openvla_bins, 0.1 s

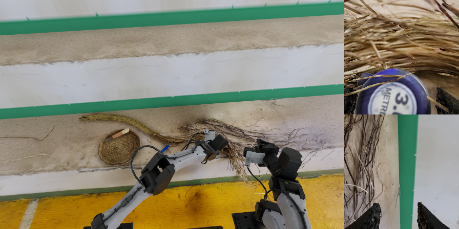R 397 136 761, -2 -47 88, -4 -88 -47, 39. L 195 175 955, 10 -4 99, 99 9 -10, 77. Camera 846, -3 -67 -74

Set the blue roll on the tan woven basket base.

128 128 128 128 128 128 109 128 128 128 128 128 128 205
